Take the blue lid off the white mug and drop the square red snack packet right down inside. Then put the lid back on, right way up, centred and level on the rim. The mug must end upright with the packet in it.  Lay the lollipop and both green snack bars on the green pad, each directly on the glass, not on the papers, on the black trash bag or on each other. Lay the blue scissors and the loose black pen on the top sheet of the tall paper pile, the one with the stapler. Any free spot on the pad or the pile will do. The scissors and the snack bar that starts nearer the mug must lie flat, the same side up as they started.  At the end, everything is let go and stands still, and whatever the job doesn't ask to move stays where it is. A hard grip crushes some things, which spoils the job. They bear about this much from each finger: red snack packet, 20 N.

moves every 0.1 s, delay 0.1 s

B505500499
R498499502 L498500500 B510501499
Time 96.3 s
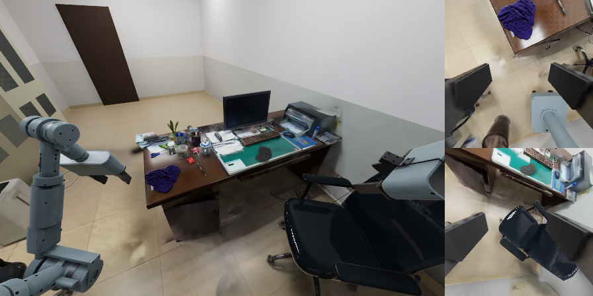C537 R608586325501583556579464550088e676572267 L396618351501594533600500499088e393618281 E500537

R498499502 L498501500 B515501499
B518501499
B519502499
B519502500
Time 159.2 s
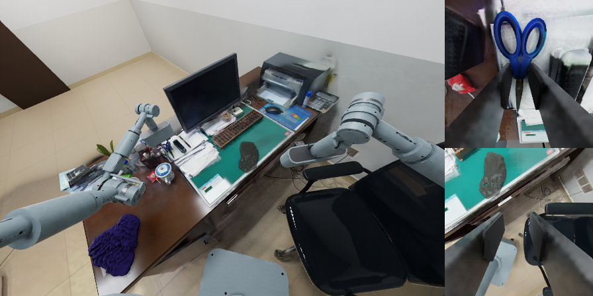C554 R547637322497594533599500511037e626590263 L390680384501600501581499559025e379615298 E514554

hold
hold
hold
L500500500500500500514
L500500500500500500514
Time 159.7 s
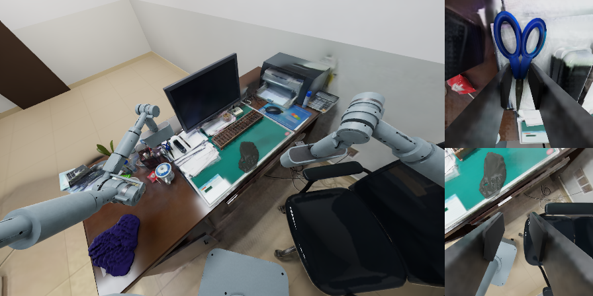C554 R547637322497594533599500511037e626590263 L390681384501600501580499559029e378615298 E514554

L500500500500500500508
hold
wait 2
L500486500
L500473500
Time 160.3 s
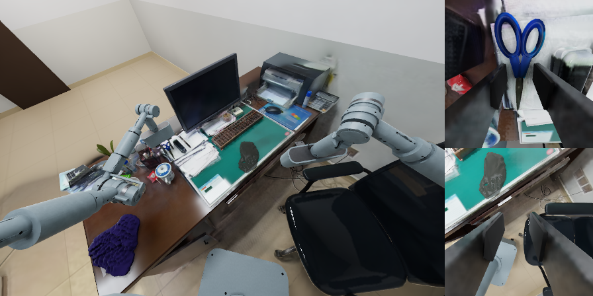C554 R547637322497594533599500511037e626590263 L390680383500600500580500559039e378615298 E514554

L496458499
L492446498
L476452492502496500508
L462463487504491502508
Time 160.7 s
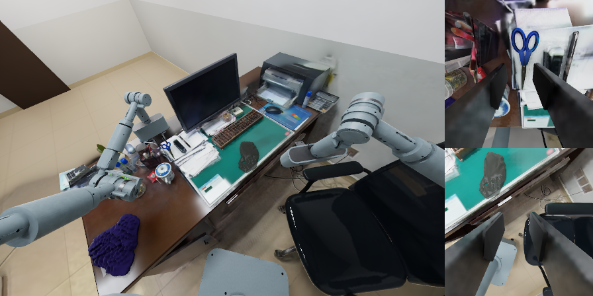C554 R547637322497594533599500511037e626590263 L387662382500600501580500560042e376613300 E514554

L452476482504489503500
L447486478503489502500
L444491477502489502500
L443495477502489503500
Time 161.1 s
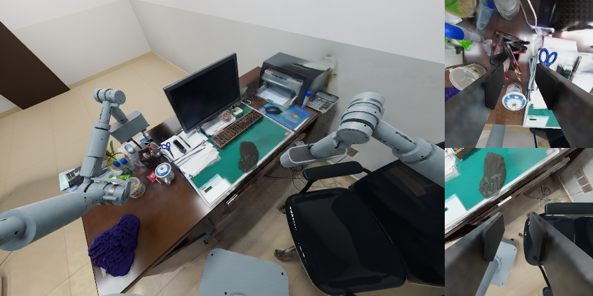C554 R547637322497594533599500511037e626590263 L363651373496600505568499573046e364615293 E514554

L443498476502489503500
L443499476502489503500
L444500476502489503500
L443501476502489503500
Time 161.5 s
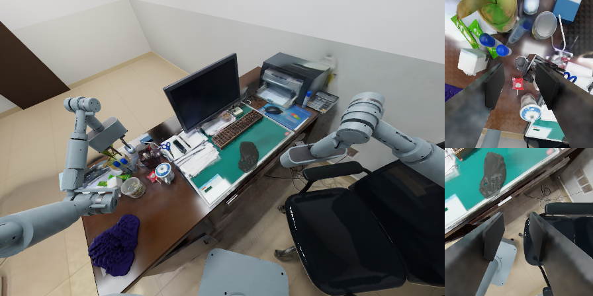C554 R547637322497594533599500511037e626590263 L338651362491599507555499584046e354617283 E514554

L443502475502490503500
L443502475502490504500
L446511476501489504500
L447520476501488503500
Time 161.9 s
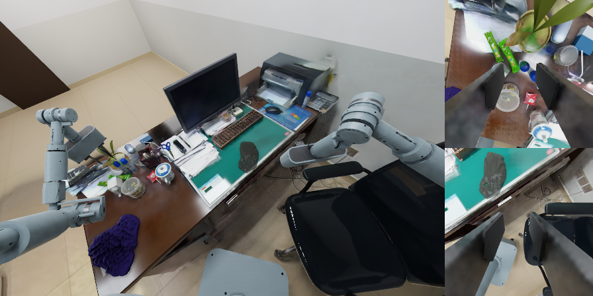C554 R547637322497594533599500511037e626590263 L317652354485599509543499590046e346619275 E514554

L451530478501488503500
L456537479500489504500
L460539479500489504500
L461539481500490503500
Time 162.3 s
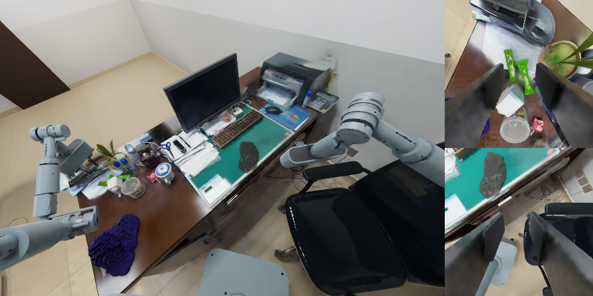C554 R547637322497594533599500511037e626590263 L296664346478597507526499596046e342621266 E514554

L470531486500492502500
L479521489500494501500
L490510494
L498503498
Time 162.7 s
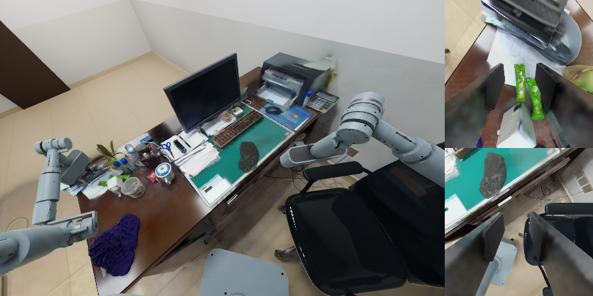C554 R547637322497594533599500511037e626590263 L285676340475597505516499599046e342623261 E514554

hold
hold
L500509502
L500519503
L501529503500499501500
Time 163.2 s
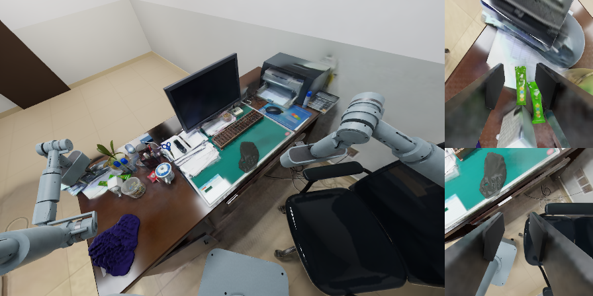C554 R547637322497594533599500511037e626590263 L283680341475597505515498599046e343623261 E514554

L502535504
L502532501
L501526499
L500520499
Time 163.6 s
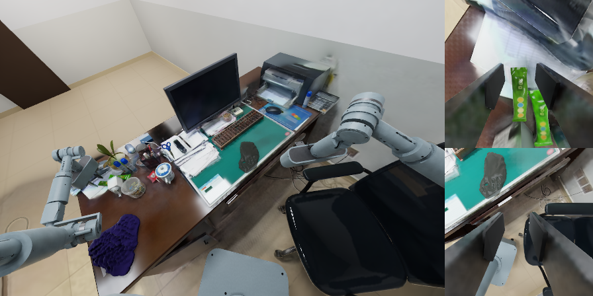C554 R547637322497594533599500511037e626590263 L284692342474596505514498599046e345625261 E514554

L501516499
L500508500
hold
hold
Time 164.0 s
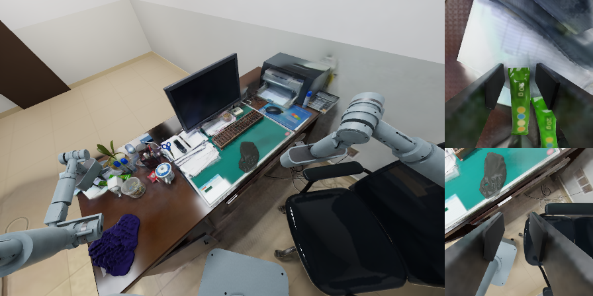C554 R547637322497594533599500511037e626590263 L284697342474596505514499599046e346625261 E514554

hold
L501500500500500500469
L501500500500500500469
L500500500500500500485
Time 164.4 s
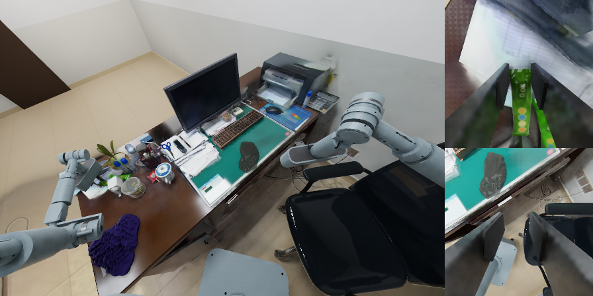C554 R547637322497594533599500511037e626590263 L283697341473596505514499599024e346625261 E514554

L500500500500500500492
L500500500500500500492
L500500499500500500492
L500485500
L500471500
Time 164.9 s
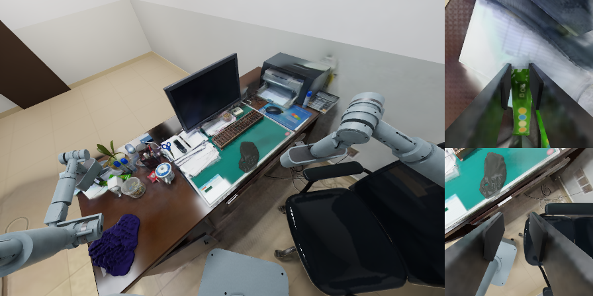C554 R547637322497594533599500511037e626590263 L284696341474596504514500599024e345625261 E514554

L500456501
L499443501
L501439501
L502437502
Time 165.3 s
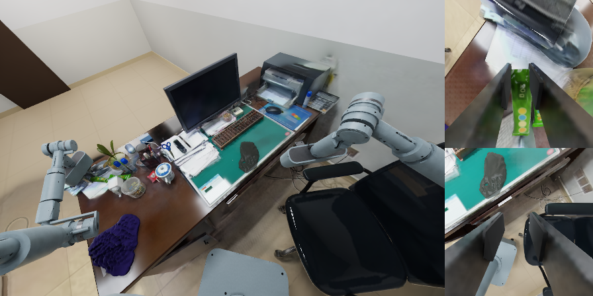C554 R547637322497594533599500511037e626590263 L284677340474596504514500599024e343623262 E514554

L516449506500505500490
L529460510501511500490
L544479513501518500490
L556492516500522500490
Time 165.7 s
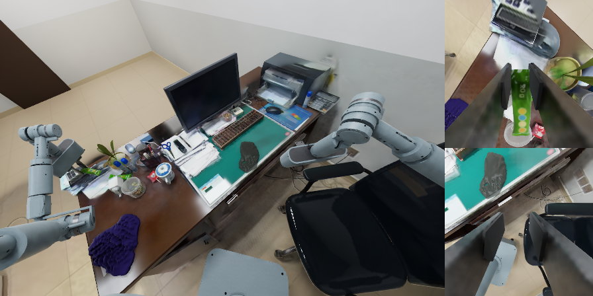C554 R547637322497594533599500511037e626590263 L293656344474596508526499597024e341620265 E514554

L560498515500523500490e518513499
L560500515500523500490e519513499
L562501515500522500490
L562500514500523500490
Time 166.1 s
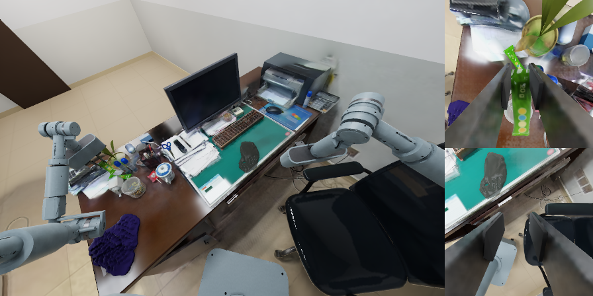C554 R547637322497594533599500511037e626590263 L322655351479596517560500580024e348625265 E514554

L561501513500523499490
L561501514500522499490
L562501513500522500490
L562500513500523500490
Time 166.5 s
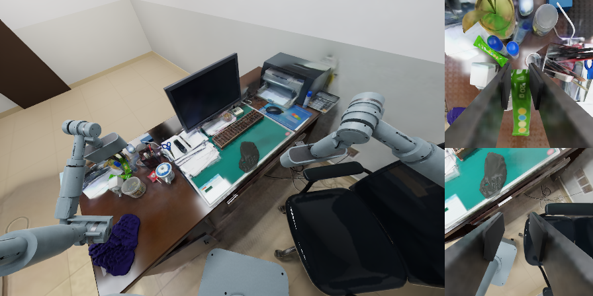C554 R547637322497594533599500511037e626590263 L346656356485596522582500558024e352627267 E514554

L562500511500523500490e518504511
L561500509500522500490e521505512
L563500506500522499490
L564499504500523500490
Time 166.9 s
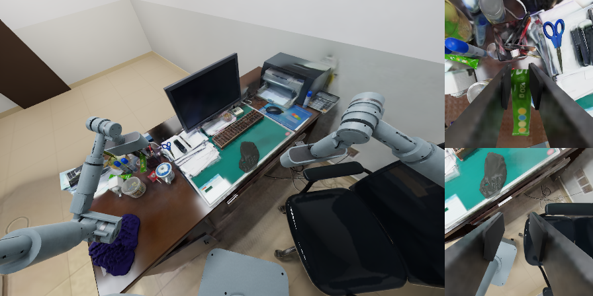C554 R547637322497594533599500511037e626590263 L373656360493597525597500526024e359629271 E514554

L564500502500523500490
L562500502500523500490
L562503500500523500490
L563505499500522500490e524502511
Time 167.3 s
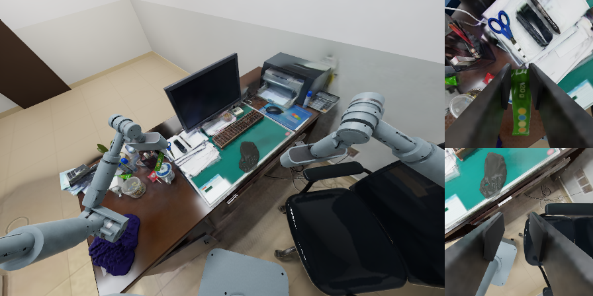C554 R547637322497594533599500511037e626590263 L404656361504596526599500486024e366629277 E514554

L561514495500523500490e523505506
L559521493500524499490
L555529489499523500490
L551533487499522500490
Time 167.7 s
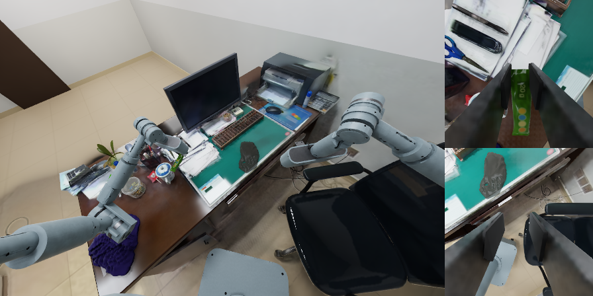C554 R547637322497594533599500511037e626590263 L427662360512596525590500457024e373630279 E514554

L550535487500523500490
L550535487500523500490
L544534487499521501490
L539532489500520501490
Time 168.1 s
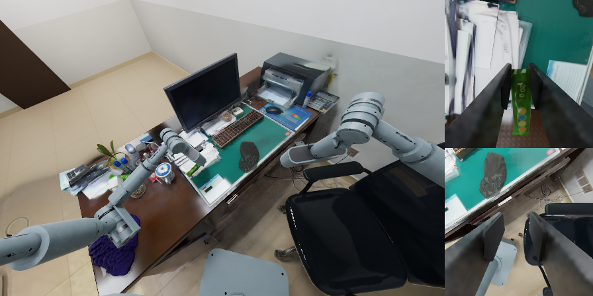C554 R547637322497594533599500511037e626590263 L451680353520597517567500425024e378631279 E514554

L524529493500511500490
L510525496
L504522498
L501518499
